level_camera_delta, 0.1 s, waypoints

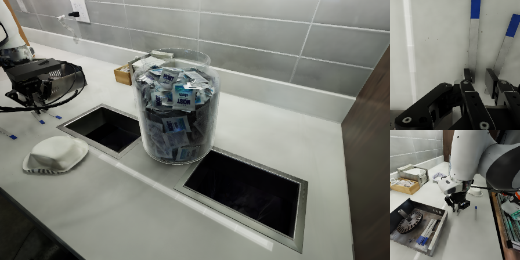R -551 379 597, -1 100 0, -46 0 -89, 24. Camera 395, 2 61 79, 100 -3 0

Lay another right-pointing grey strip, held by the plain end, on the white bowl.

R500503505500501500499
